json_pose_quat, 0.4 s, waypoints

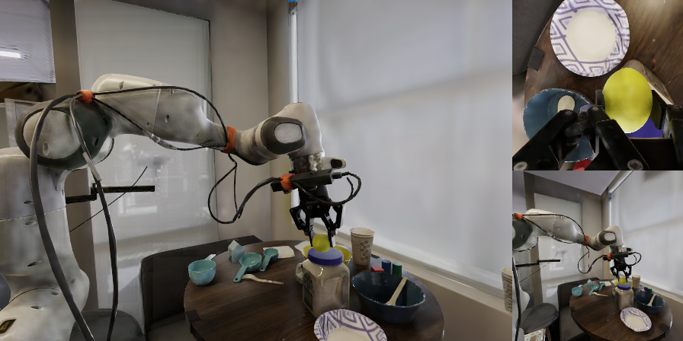R 572 -83 207, 8 -17 -98, -49 85 -19, 45. Camera 165 -555 427, 44 90 -7, 90 -44 -2
{"arm": {"position": [0.572, -0.083, 0.207], "rotation": [0.018, -0.258, 0.961, -0.094], "gripper": 0.045}}

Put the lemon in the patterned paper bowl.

{"arm": {"position": [0.572, -0.165, 0.117], "rotation": [0.024, -0.237, 0.966, -0.100], "gripper": 0.006}}
